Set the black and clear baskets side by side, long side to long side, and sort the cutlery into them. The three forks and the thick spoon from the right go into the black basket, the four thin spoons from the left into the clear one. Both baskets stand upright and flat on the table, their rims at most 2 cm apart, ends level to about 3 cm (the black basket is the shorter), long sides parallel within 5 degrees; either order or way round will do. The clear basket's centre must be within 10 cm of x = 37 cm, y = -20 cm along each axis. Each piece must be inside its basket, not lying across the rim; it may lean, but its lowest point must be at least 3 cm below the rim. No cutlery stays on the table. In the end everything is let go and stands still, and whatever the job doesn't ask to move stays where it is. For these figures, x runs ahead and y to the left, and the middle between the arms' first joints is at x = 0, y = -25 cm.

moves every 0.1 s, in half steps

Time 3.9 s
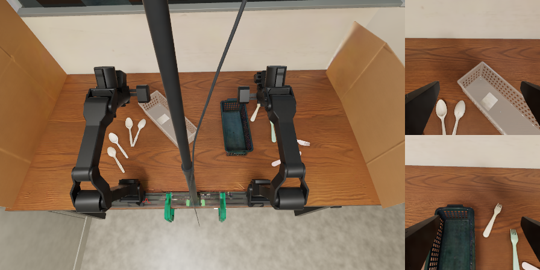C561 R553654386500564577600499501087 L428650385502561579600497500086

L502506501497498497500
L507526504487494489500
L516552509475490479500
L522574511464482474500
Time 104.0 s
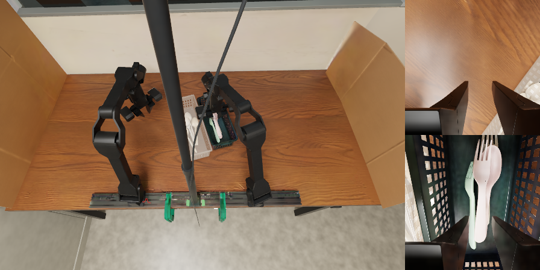C561 R514706388501600500597499525024 L433691383500600503573498568025

R511472497
R509476497
R504486499
R500496500
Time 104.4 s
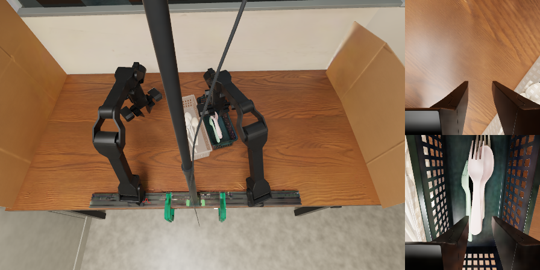C561 R515702387501600500597499525024 L433691383500600503573498568025

hold
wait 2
R522494503500506500500
R577482510500522500500
R641468511500540500500
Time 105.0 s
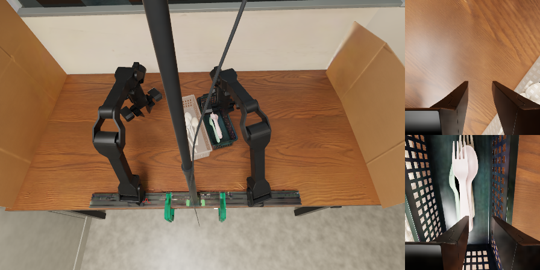C561 R521701388501600500598499520024 L433691383500600503573498568025

R683460499500552500500
R686460482500554500500
R657466468498546499500
R599476473500530500500
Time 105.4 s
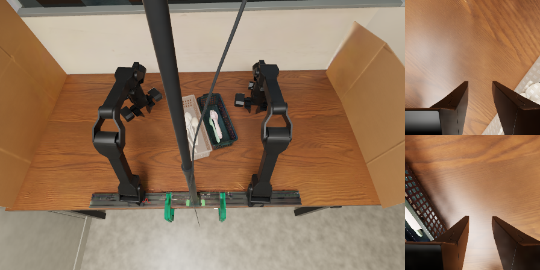C561 R558693386501600500598499481024 L433691383500600503573498568025

R540492486500512500500
R506500495
hold
hold
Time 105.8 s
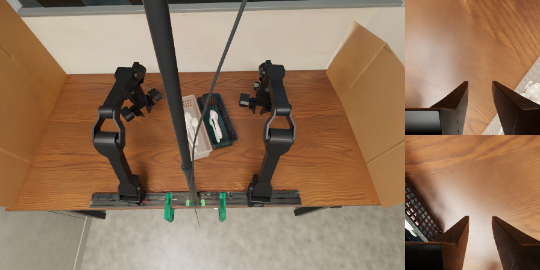C561 R561692384501600500598499479024 L433691383500600503573498568025

hold
hold
hold
hold
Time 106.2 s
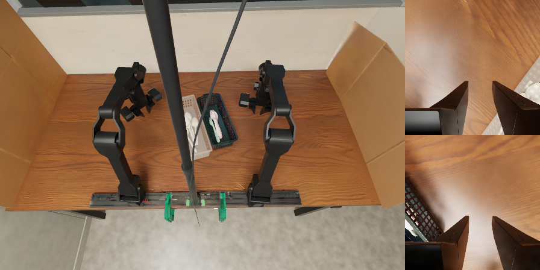C561 R561692384501600500598499479024 L433691383500600503573498568025

hold
hold
hold
hold
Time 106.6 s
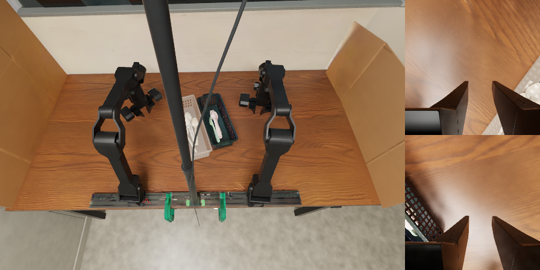C561 R561692384501600500598499479024 L433691383500600503573498568025

hold
hold
hold
hold
